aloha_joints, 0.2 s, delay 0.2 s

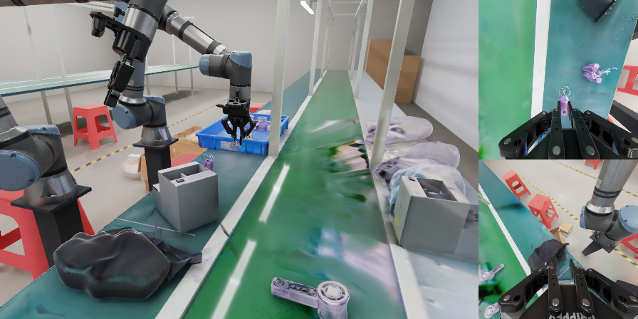R joints -60 -75 -100 -120 74 167, 330 -350 349, -21 -44 -87, -74 65 -15, 31. L joints -99 -104 -105 -65 93 73, 502 99 132, -5 6 -100, -99 -13 4, 17. Camera 835 -917 477, -29 89 -36, 95 31 1
[-1.730, -1.809, -1.834, -1.130, 1.622, 1.279, 0.20, -1.050, -1.312, -1.745, -2.093, 1.290, 2.909, 0.36]

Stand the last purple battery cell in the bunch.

[-1.759, -1.560, -2.182, -0.873, 1.566, 1.669, 0.00, -1.050, -1.312, -1.745, -2.093, 1.290, 2.909, 0.36]
